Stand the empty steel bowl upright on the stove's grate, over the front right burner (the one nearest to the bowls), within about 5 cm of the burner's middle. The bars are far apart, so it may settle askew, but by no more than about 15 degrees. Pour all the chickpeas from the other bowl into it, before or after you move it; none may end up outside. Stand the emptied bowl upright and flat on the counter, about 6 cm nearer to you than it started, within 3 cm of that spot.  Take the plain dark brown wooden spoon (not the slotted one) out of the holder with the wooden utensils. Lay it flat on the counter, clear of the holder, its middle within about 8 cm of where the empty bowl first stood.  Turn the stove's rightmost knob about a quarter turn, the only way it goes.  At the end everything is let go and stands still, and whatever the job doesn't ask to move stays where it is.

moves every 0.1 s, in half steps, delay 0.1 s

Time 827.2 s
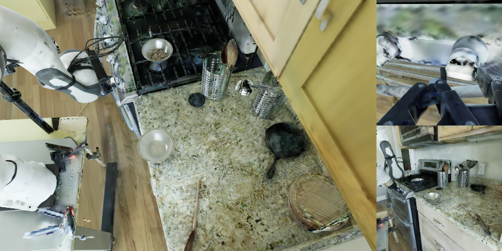C564 R415733420540577549546529416044e384589334

R515496520501498493490
R515496520502498494490
R515496520502498494527
R515494520502498494527
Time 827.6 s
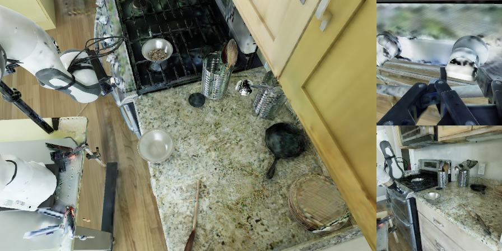C564 R415733420540577549546529416044e383589334

R515494520502498494527
R510498516501500496521
R505492488498500499512
R501482467
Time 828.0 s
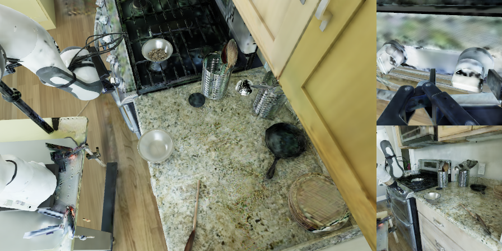C564 R417730423542576550548529417070e383588334

R503466450
R500452438
R499442426
R500438422
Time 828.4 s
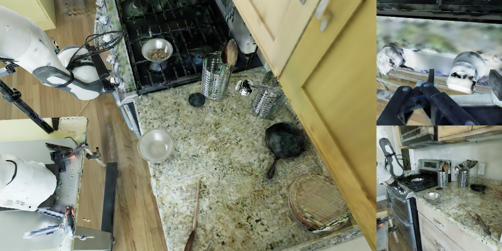C564 R419727421542576550549528418071e380587331

R497456435
R494474448500506503500
R490490463500506503500
R489502470500504506500
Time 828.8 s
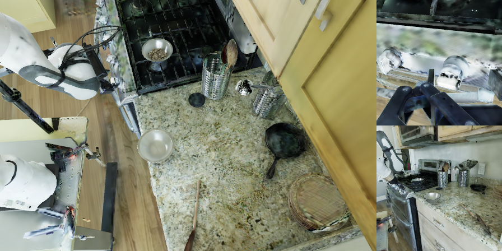C564 R420720415543575551550527418071e374583326

R489506475500504506500
R490506478500504506500
R491504482499504504500
R493500486
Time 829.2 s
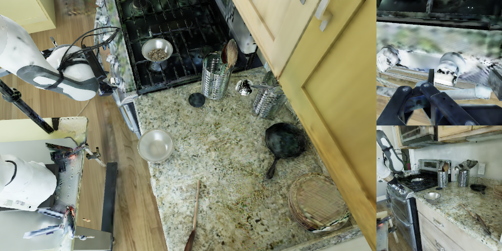C564 R419720413542575550548528417071e372582325

R495498493
R498496499
hold
hold
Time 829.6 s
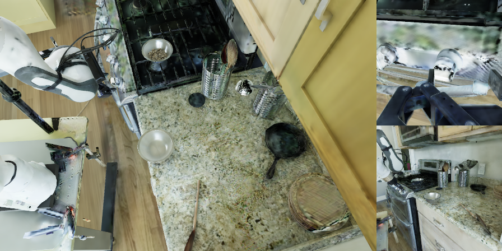C564 R419720411542576550548528417071e372582325

hold
hold
hold
R518496479502510501460
R537492456502520501460
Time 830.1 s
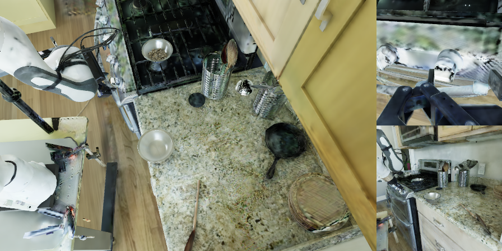C564 R419720411542576550547528417070e371582324

R555486434502528501460
R550486437500526500460
R551482433501528498460
R551480430503530500460
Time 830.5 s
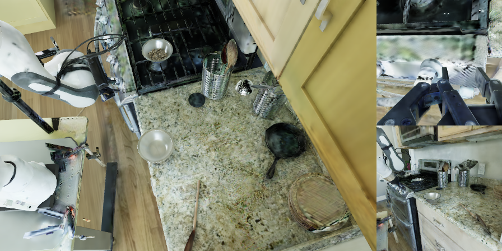C564 R425719404547576545538529412035e370581322

R556480421503532500470
R545482434503528500479
R548484430501528498488
R548484428503530500500
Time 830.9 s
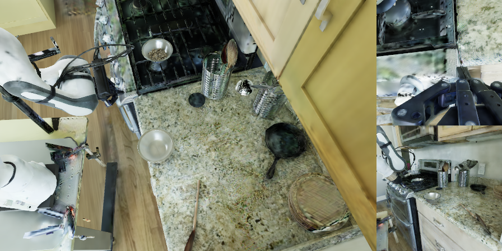C564 R433717394553575539525530408001e367580319

R554484420503532500500
R545486434501526498500
R545488431501528498500
R548488428501528498500
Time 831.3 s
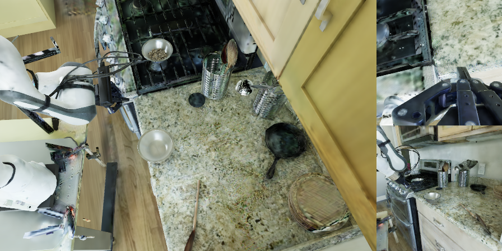C564 R440715385558575532511532406000e365579316

R554488417501532498500
R546490429498526499500
R546490426498526499500
R549490423498526499500
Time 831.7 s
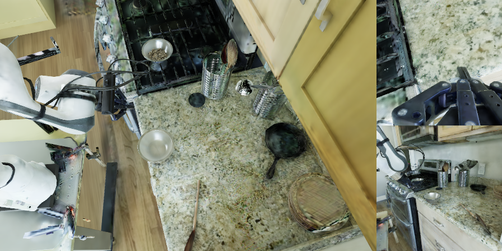C564 R447713375562575525497534406000e363579314

R554490414498528499500
R543492427498524499500
R543494424498524499500
R544496422498524499500
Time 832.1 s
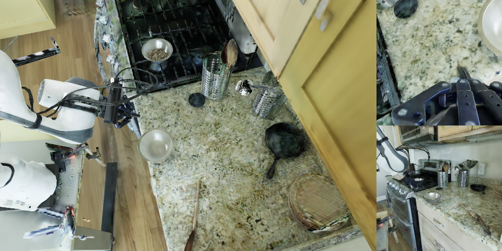C564 R453712365565574517484535408000e363579312

R550496412497528500500
R542496425496524499500
R543498421496524499500
R544498419497524497500
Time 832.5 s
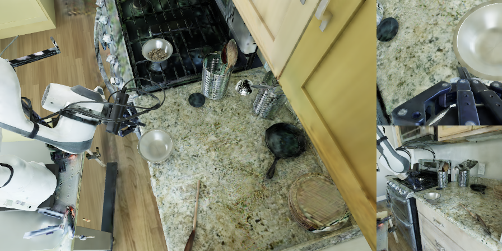C564 R459711354566575510472536411000e363578311

R550498409497528497500
R544498422496522499500
R547500419496524499500
R551500417496524499500
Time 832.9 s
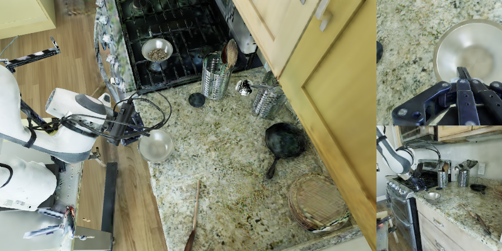C564 R464711343566575502461537416000e364578310

R556502408496528499500
R550504425496522499500
R550508422496522499500
R554512417494524500500
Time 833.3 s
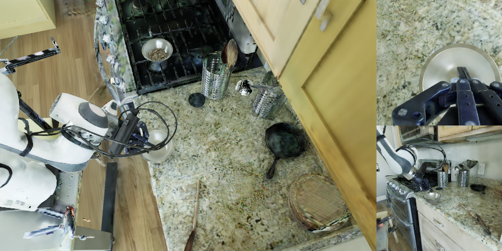C564 R470710332567574495451538422000e364578308

R559514408496528502500
R551518423495522503500
R554520420495522503500
R555522416495524503500
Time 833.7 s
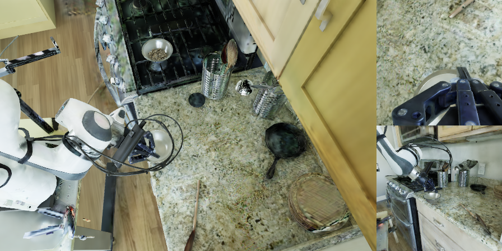C564 R475709322566574487442539429000e366579307

R560524407495526503500
R550524422495522503500
R551526417495522506500
R552528413495522506500
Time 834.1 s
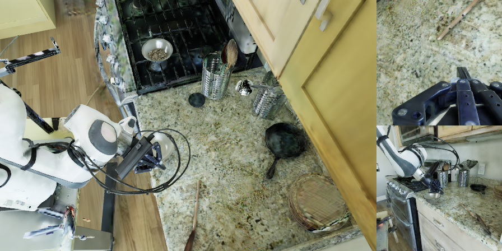C564 R481709311564574480433540437000e371579306

R557530404495526506500
R548530418493520505500
R549532416495520506500
R549534413495522506500
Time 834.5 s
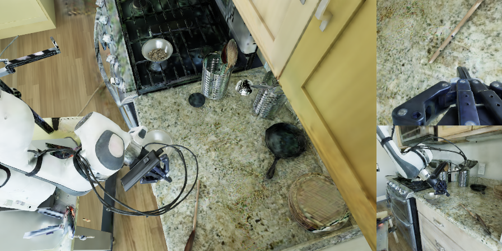C564 R487710300561575473426541446000e375580304

R554536402495526506500
R547534416493520505500
R548538415495520506500
R548540412495520506500
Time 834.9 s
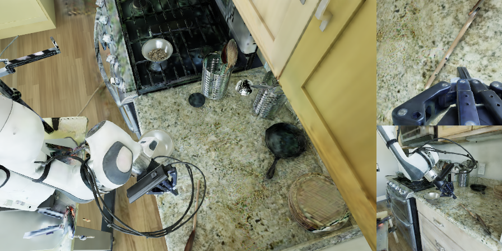C564 R492711290557575467420542456000e381582302

R551542402494524508500
R545540415494518508500
R546542414494520508500
R546544411494520508500
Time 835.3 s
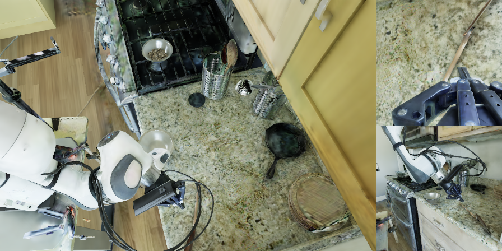C564 R498713279553576462416542466000e387584299

R549546401494524508500
R542544415494518508500
R542546413494518508500
R545548409494520508500
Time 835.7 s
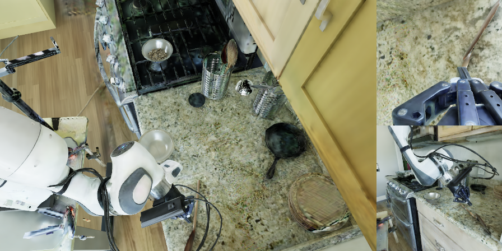C564 R503715268549576457413543476000e393588297

R548548399494522510500
R539544416494518510500
R527548415494516510500e560542490
R514550415492516509500e555540491
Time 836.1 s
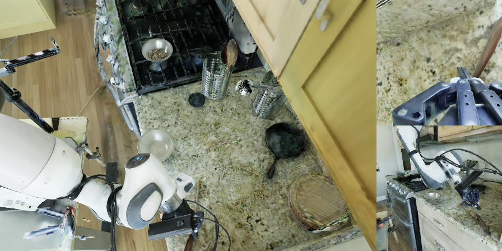C564 R508717258544577453411543486000e398591294

R487548429492512509500
R464546449492506509500
R448538472494502508500
R435532487495500506500
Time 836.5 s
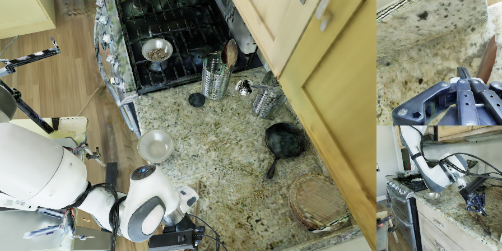C564 R507721249540577450409541492000e401593293

R429516498495500506500
R425496505495500506500
R434452510495498503500
R442414514495498503500
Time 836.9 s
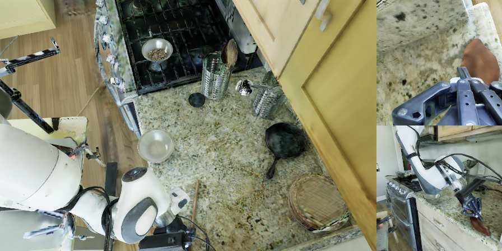C564 R500722248538578450409540493000e398591293

R444386513495498503500
R444374513495498506500
R447412508492498509500
R452456501491500511500
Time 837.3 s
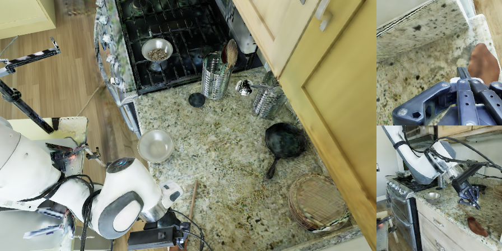C564 R497706251541577451410543492000e386585296

R459496499493500512500
R469518497494500513500
R477524494494502513500
R481520492493502512500
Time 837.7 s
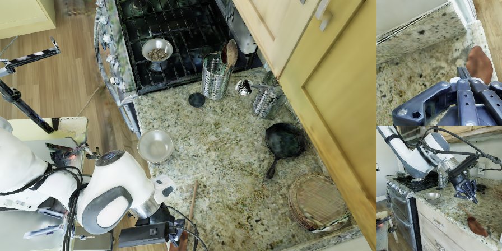C564 R493700252541576450410543492000e379582297

R487516494495500509500
R494510495498500506500
R498506493
R501504493
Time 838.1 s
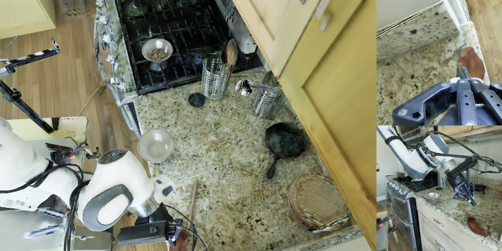C564 R491702252538577449408539491000e379582298

R503504497
R504502498
R504502501
R506500500
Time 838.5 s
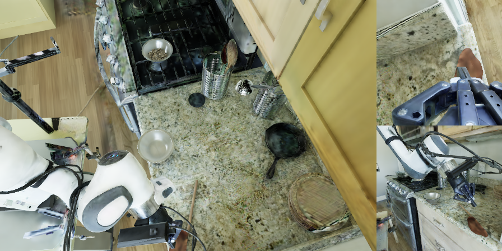C564 R490703251537577448408538491000e379582297

R506500500
R506498500
R506498500
R506498500
R504500501
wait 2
